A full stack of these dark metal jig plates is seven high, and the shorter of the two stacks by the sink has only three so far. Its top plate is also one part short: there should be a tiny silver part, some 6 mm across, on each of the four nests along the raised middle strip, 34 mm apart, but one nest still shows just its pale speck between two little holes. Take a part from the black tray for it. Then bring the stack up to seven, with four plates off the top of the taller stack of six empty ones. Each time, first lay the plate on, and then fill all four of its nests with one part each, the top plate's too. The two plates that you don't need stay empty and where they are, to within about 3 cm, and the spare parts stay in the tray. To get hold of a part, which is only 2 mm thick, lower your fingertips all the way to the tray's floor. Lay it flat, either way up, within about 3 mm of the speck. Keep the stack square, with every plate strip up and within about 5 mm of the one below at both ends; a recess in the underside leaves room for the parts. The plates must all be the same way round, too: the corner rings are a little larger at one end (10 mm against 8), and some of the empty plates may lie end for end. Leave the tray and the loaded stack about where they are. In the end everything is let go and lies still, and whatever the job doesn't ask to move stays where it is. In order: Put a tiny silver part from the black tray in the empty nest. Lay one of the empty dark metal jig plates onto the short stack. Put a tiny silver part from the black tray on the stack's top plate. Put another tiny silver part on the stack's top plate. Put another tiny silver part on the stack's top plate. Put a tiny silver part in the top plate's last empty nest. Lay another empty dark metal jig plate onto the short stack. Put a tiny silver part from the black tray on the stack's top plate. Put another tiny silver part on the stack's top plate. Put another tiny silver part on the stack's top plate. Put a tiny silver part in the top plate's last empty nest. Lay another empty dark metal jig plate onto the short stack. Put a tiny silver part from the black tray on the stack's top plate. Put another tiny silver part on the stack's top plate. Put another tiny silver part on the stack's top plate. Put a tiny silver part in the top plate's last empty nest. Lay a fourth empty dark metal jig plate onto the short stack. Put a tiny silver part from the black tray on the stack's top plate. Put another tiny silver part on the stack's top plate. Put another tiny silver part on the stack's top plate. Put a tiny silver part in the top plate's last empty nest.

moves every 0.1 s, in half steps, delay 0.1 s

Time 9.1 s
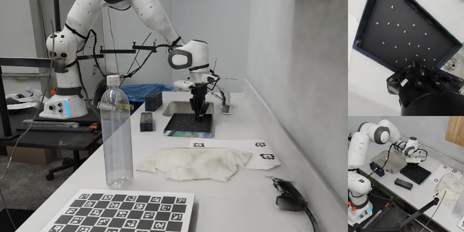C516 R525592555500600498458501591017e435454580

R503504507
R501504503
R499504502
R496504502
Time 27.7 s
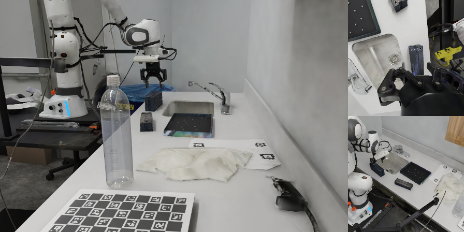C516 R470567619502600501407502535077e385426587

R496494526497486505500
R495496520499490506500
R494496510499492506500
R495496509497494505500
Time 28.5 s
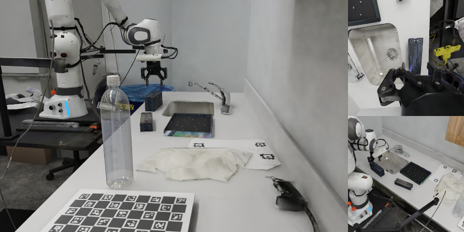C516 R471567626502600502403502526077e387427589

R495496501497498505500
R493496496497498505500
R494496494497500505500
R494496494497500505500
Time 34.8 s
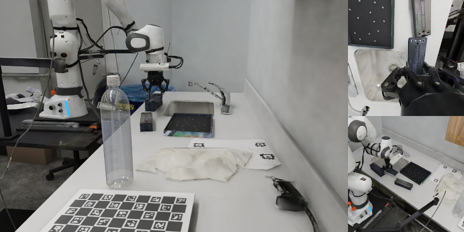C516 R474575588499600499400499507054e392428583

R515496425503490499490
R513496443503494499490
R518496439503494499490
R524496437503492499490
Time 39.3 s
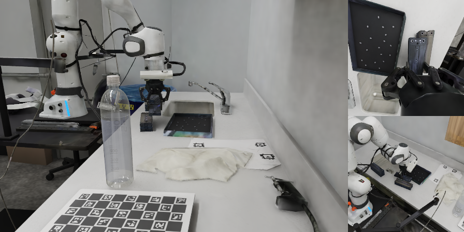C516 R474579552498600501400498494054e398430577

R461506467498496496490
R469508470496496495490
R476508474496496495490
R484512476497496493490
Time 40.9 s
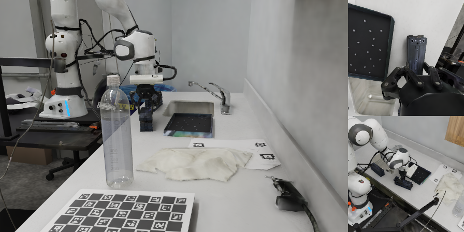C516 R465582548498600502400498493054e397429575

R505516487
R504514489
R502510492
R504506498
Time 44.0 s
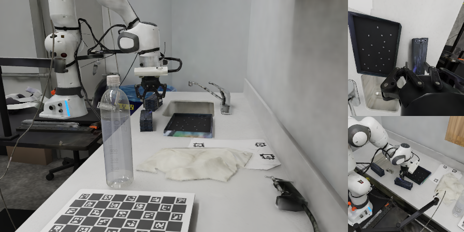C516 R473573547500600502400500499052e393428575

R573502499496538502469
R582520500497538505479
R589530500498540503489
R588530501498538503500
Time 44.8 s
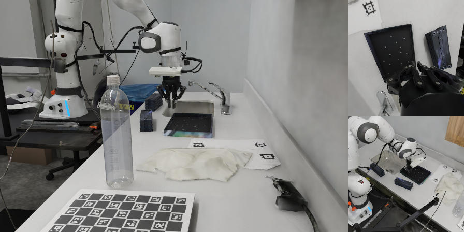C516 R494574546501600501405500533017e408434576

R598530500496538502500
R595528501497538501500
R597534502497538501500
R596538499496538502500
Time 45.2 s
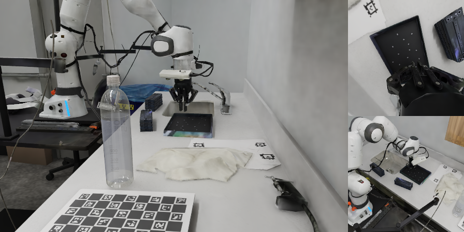C516 R508578546501600501413500550017e419440577

R590538498496538502500
R569530497496528502500
R555534498496524502500
R543534498497522501500
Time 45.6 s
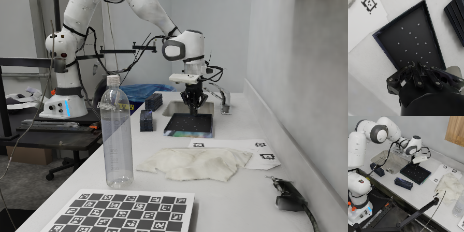C516 R519583546500600502422499562017e428447577

R538534499497522501500
R531528500497518501500
R523526500497514501500
R516522500496510500500
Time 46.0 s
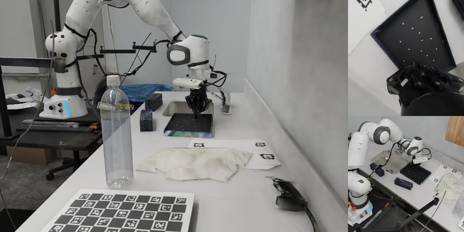C516 R523587546500600502427499568017e433452577

R512520500496508500500
R510514499496506500500
R510510499496506500500
R510506499497506498500
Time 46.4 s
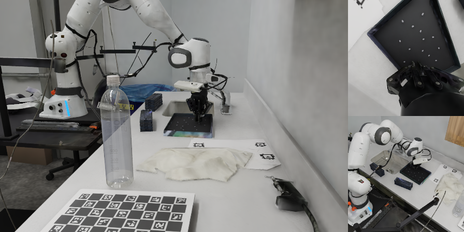C516 R524590547499600502428498569017e434454577

R510506499497506498500
R508506498497504498500
R508506498497504498500
R509506496495504497500
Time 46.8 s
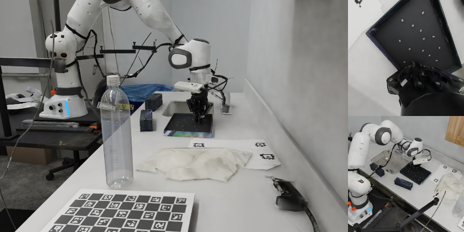C516 R524591547499600502428498570017e435455577

R509504496495504497500
R509504496495504497500
R510504495495504497500
R510506495495504497500
R509506496495504497500
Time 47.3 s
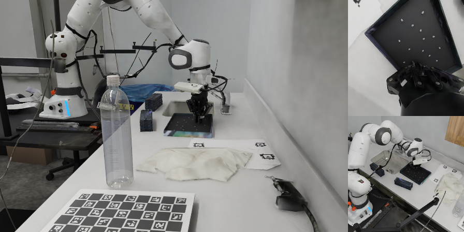C516 R524591547499600502429498570017e435455577

R507506497
R505504499
R505504499
R505504499
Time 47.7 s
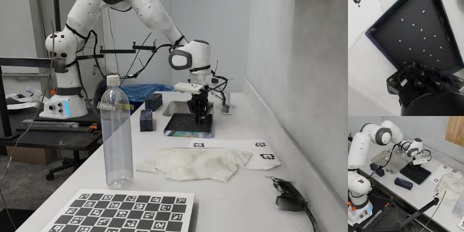C516 R524592547499600502429498571017e436455577

R504504498
R501504498
R499504497
R498504496
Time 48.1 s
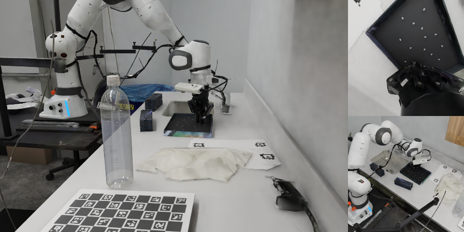C516 R525592547500600501430499571017e436456577

R496504495
R496504495
R496504495
R496504495
R496504495
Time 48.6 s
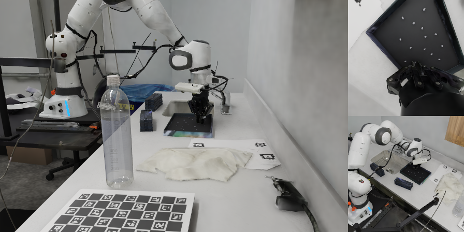C516 R525592547500600500430500571017e436456578

R496504495
R496504495
R496504495
R496504495
R496504495499500502482
R498504496500500500482
R497504498500500500485
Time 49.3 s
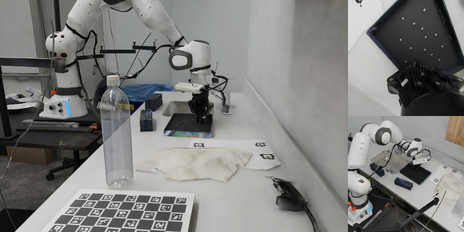C516 R525592546500600500429500571010e436456578

R497504501502500501495
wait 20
R497492501
R497480501
R487464499502508501497
R476448497502514501497
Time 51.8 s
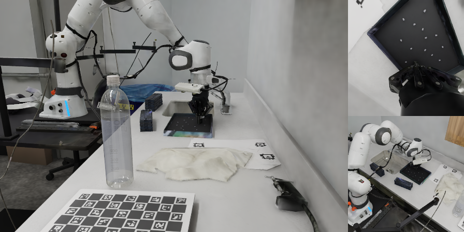C516 R525592546500600500430500571003e436455578

R451440496502522501497
R425432501503526499497
R414430507504526500497
R404430508505526499497
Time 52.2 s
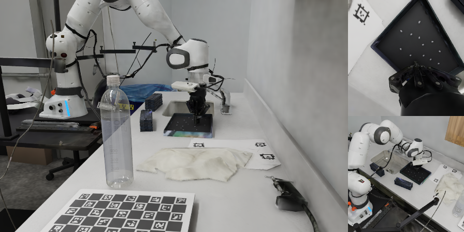C516 R520590542499600498438501578003e434453578

R400434508505526496497
R395438507505526496497
R391440507505528496497
R391440507504530493497
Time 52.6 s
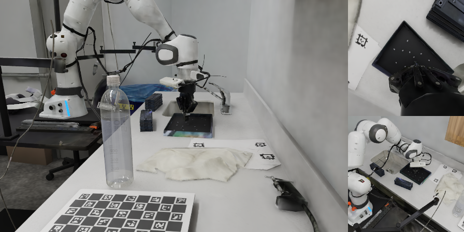C516 R507586538497600498449500586003e426446578

R393442508504532493497
R393442511504532493497
R392444512506530494497
R395444512506530494497
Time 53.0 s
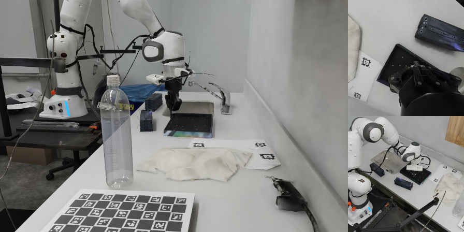C516 R493583535497600498464501593003e417439577

R395448512507528492497
R401450513505526491497
R411456516505524491497
R432460520505518491497
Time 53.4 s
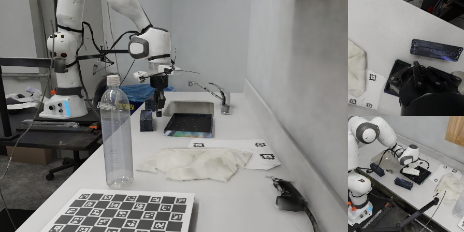C516 R479579531497600497478502597003e408434575

R446470524507518492497
R457478521507518492497
R463484520504518493497
R469486516504514493497
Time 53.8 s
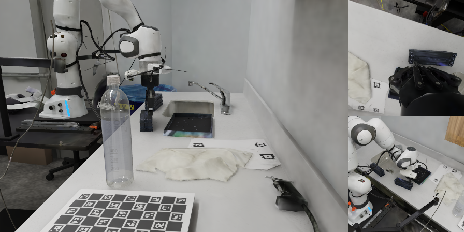C516 R471578531497600498486501599003e401431574

R478488517504510493497
R487490518504504493497
R494492517504502493497
R499490518504502493497
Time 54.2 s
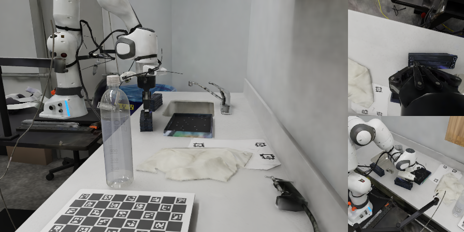C516 R467580531497600498492502600003e400431574

R500488516506502494497
R501488517506502494497
R502488515506502494497
R502488515506502494497
R502488515506502494497
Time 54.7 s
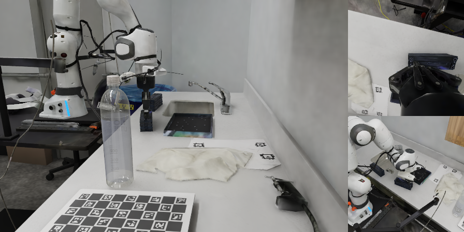C516 R467580531497600498492502600003e400431574

R502488515506500494497
R501488514505498496497
R500490512
R499492506
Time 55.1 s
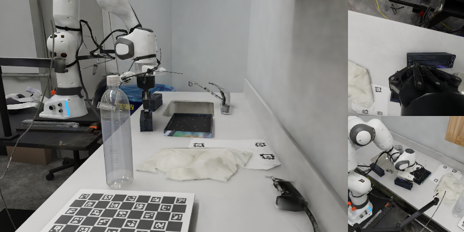C516 R467580533499600499493500600003e400430574

R498496503
hold
hold
R500506500
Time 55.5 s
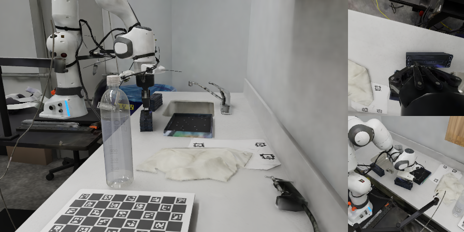C516 R467579533500600500492500600003e398430573

R500506500
R501508498
R499508497
R499508497
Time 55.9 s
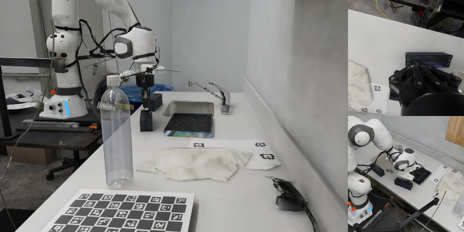C516 R467579534500600501492499600003e398430573

R500510496
R500510496
R500510496
R503508495
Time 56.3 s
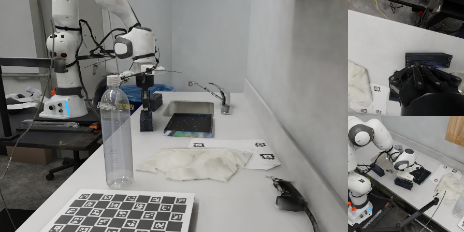C516 R467579534500600501492499600003e398430574

R505506496
R506502494
R508500495
R507498497
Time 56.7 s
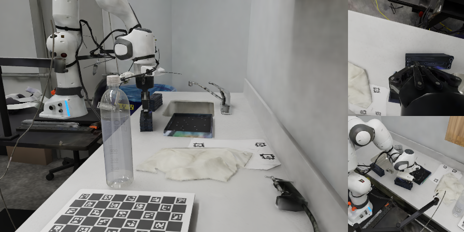C516 R466580534499600501492499600003e399430574

R504498498
hold
hold
hold
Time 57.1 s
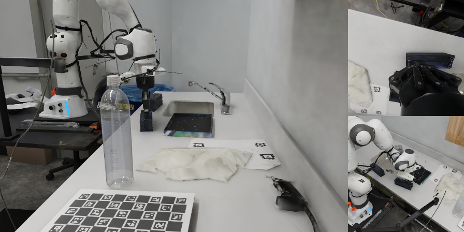C516 R467580533500600500492500600003e399430574

hold
R502500501
R503502502
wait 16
R499500502500500500514
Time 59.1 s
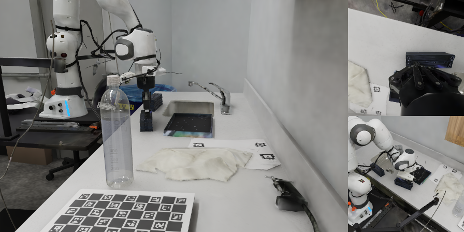C516 R468580534500600500492500600003e400430574

R499500502500500500514
R499500502500500500513
hold
hold
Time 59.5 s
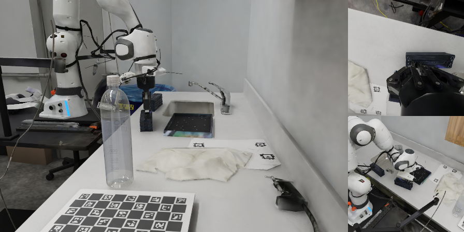C516 R468580534500600500492500600017e400430574

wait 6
R498488499
R498478499
R522464502
R546450504
R570456507
R587468510
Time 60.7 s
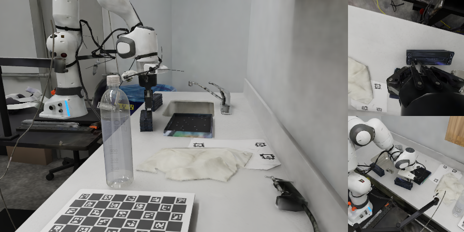C516 R470578533501600500492500600017e399430574

R593486512
R596502511
R600516509500504504500
R601520507499506506500
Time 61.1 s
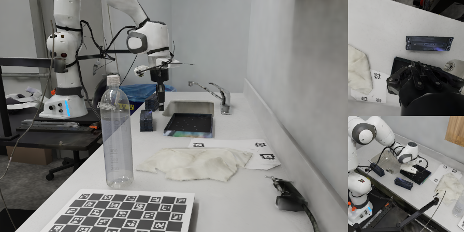C516 R484574535503600500490500600017e404432575

R602522505499506506500
R605520504500504507500
R605518504501504505500
R605516504501504505500
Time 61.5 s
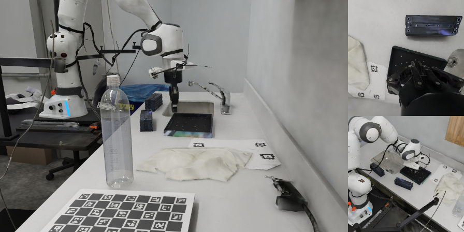C516 R498576537502600500491500600017e414437577

R606518503500506504500
R604516502500506504500
R602524501500506504500
R600530500501504505500
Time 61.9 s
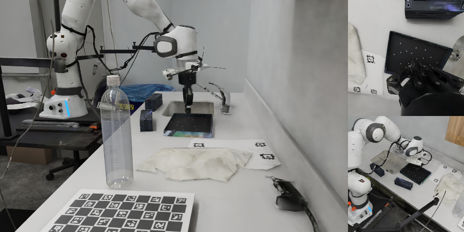C516 R513578539502600500491501600017e424444578

R594532498501504505500
R571528494501504505500
R554534492501506503500
R539536493501506503500
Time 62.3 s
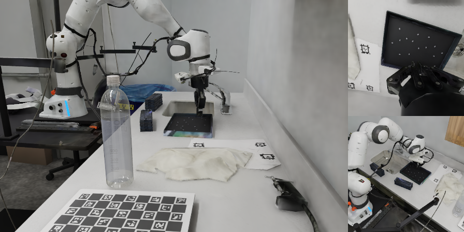C516 R525582539501600499490501600017e432451578

R531536495502506504500
R526532495501506503500
R521522496
R515516495
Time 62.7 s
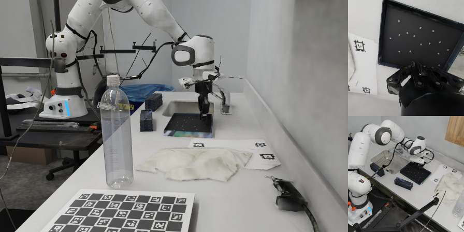C516 R528587539501600500491500600017e436456577

R512514496
R509512496
R509508496
R509506496
